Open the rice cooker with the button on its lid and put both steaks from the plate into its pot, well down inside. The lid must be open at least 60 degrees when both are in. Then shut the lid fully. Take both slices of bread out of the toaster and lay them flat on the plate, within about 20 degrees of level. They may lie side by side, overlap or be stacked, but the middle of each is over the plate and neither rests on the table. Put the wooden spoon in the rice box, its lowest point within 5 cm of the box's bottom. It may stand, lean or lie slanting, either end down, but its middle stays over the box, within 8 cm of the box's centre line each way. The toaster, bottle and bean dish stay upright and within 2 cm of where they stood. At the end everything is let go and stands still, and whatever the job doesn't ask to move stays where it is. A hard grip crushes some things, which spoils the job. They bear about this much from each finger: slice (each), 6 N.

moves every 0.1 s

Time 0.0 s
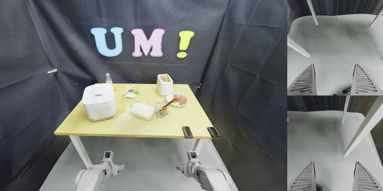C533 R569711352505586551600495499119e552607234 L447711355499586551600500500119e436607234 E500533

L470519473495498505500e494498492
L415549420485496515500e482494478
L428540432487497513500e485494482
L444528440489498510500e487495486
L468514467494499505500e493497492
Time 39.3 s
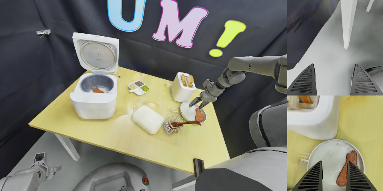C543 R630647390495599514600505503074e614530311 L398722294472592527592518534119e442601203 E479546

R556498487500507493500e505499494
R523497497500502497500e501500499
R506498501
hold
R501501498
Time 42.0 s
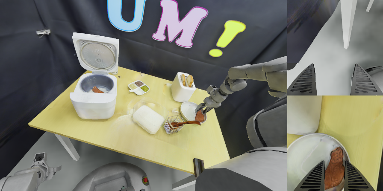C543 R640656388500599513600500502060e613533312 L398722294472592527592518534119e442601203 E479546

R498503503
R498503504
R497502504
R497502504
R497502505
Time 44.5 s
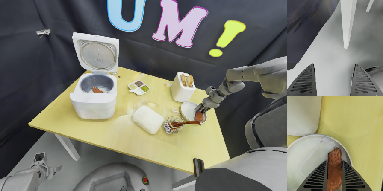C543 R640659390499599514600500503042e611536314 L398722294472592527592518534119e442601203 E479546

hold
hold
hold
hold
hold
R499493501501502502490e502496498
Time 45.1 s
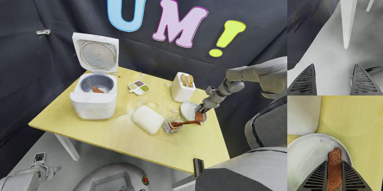C543 R640658389499599514600501502042e611535313 L398722294472592527592518534119e442601203 E479546

R495477501501507506490e505489495
R488455502502513512490e509482492
R478438504504518518490e512478487
R468429504505519523490e514478483
R458426503505518527490e513482483
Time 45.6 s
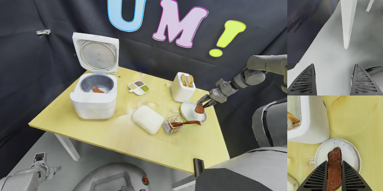C543 R628634388475595519593529478042e616528309 L398722294472592527592518534119e442601203 E479546

R456429505505516527490e510486484
R463440504505511523490e508491486
R476460504504506515490e505495490
R491482502502503506490e503498495
R499495501
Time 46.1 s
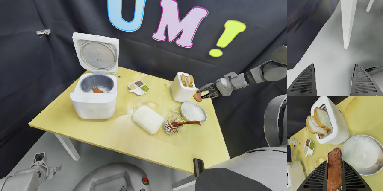C543 R616614389454584529578554467042e619524304 L398722294472592527592518534119e442601203 E479546

hold
hold
hold
R496497505501498499490e499498503
R484490515501494496490e494492510
R468481529502487492490e488484521
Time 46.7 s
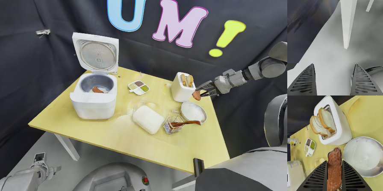C543 R611611393455585527581552472042e617521307 L398722294472592527592518534119e442601203 E479546

R448474539503480488490e480478530
R429471543504475484490e471474536
R410471542505471481490e463472538
R391472536506467480490e453471540
R376476525507464480490e444474539
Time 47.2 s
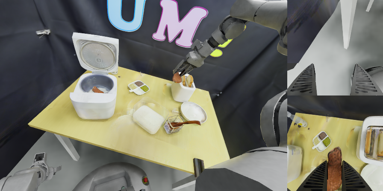C543 R568595413471594518595526520042e599509324 L398722294472592527592518534119e442601203 E479546

R365481511509463480490e437478534
R361488494510463481490e434483528
R364493479510464483490e431487522
R372499466509466486490e432492516
R386502458509469489490e438496509
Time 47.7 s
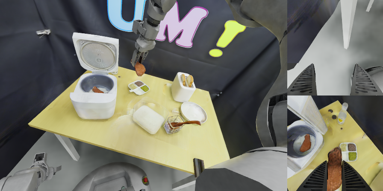C543 R502588405486596523568492573043e568501336 L398722294472592527592518534119e442601203 E479546

R406504456507474492490e448499504
R430504462505480494490e460501501
R458503476504488496490e475502500
R485503490502495498490e490502500
R497503497
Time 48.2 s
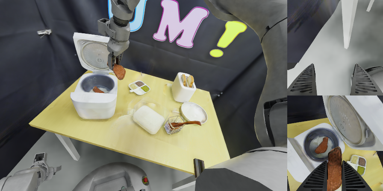C543 R477588392487596526547483586043e552502336 L398722294472592527592518534119e442601203 E479546

hold
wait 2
R481510504499502504490e493511502
R443530511497506513490e477534505
R417548514495509520490e468553505
R433546509495508516490e473549502
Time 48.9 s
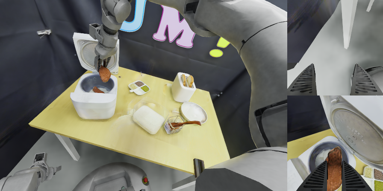C543 R455600395471593524556496582043e545512338 L398722294472592527592518534119e442601203 E479546

R471527503497504507490e487526500
R493509500
R498501502
R499500503
R499499502
R499499502
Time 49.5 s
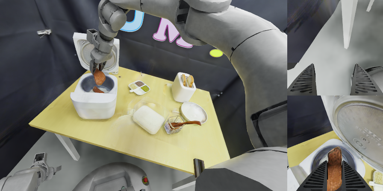C543 R450604395468592522558500581043e542519337 L398722294472592527592518534119e442601203 E479546

hold
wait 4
R499519504e498511500
R497562507e494536498
R497597501e492556495
R499588492e494550494
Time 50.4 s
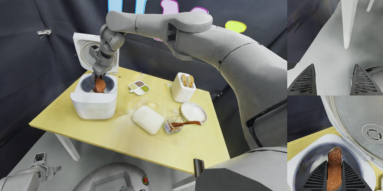C543 R449628399468592524558499581043e540531337 L398722294472592527592518534119e442601203 E479546

R499546489e497526496
R499513494
R499502499
hold
hold
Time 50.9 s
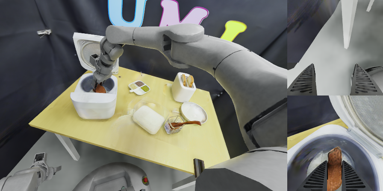C543 R449635397468592523558500581043e540536336 L398722294472592527592518534119e442601203 E479546

R500500499500500500523
R500499499500500500523
R500499500500500500522
hold
hold
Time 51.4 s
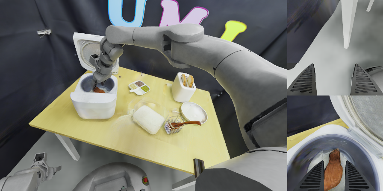C543 R449635396468592523558500581064e540535336 L398722294472592527592518534119e442601203 E479546

hold
hold
R498484501500501502500e505492503
R494442502499501506500e518470508
R492391500500501511500e534445511
R495355491501500514500e548429507
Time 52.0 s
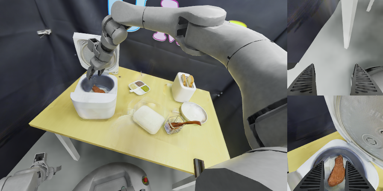C543 R445607394458588521559509581064e548523338 L398722294472592527592518534119e442601203 E479546

R502348477502498514500e553427498
R508367470504496511500e548438491
R509412475504496507500e534460490
R507463489502499503500e516483495
R505492498
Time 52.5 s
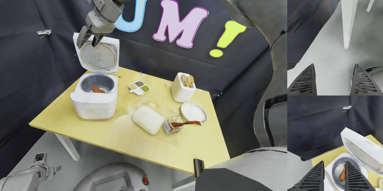C543 R447562383445581522554514583064e565501336 L398722294472592527592518534119e442601203 E479546

hold
hold
hold
R518486533507506501500e512494497
R555457590519519503500e537485489
R569445602522522504500e543484486
